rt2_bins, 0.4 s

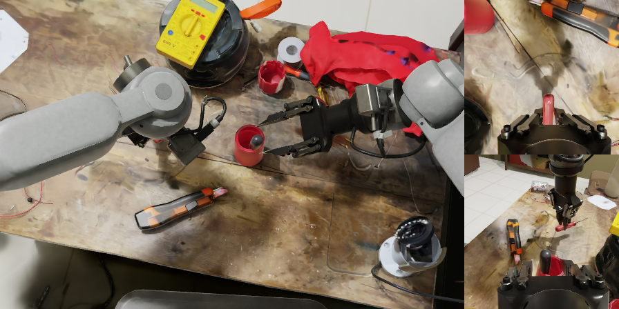R 450 -58 119, -9 81 -58, 97 21 15, 44. L 478 146 47, 18 17 -97, -72 69 -2, 17. Camera 119 -22 1116, 29 2 -96, 5 -100 0

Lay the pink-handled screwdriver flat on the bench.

0 128 131 126 128 128 128 126 127 129 115 130 129 126 255
